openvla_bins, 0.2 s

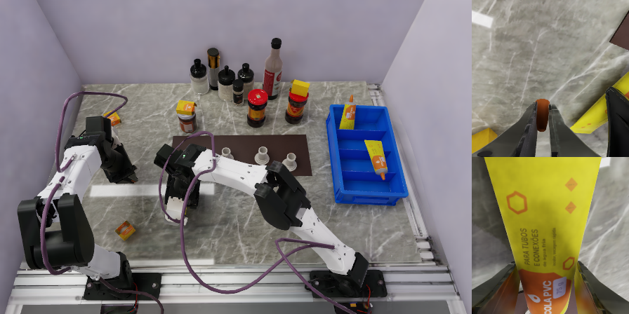R -169 109 1030, -28 58 77, -96 -20 -20, 41. L -307 61 982, 10 22 97, 87 -49 2, 11. Camera 957, 0 -53 -85

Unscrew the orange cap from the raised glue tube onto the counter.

128 128 127 129 129 128 167 128 128 128 128 128 128 0
